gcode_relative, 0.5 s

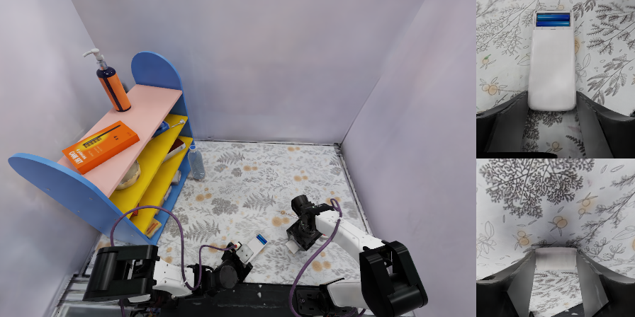R 196 -228 19, 8 -11 -99, -77 -64 1, 46. L 130 -17 21, 65 -62 -43, -69 -72 -1, 54. Camera -75 8 859, 64 1 -77, 4 -100 1

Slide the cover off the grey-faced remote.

T1 G91 G1 X-0.2 Y0.4 Z-0.2 A0.0 B-0.2 C-0.1 S35.0
T2 G91 G1 X-0.1 Y0.2 Z-0.3 A0.0 B0.0 C0.0 S39.8
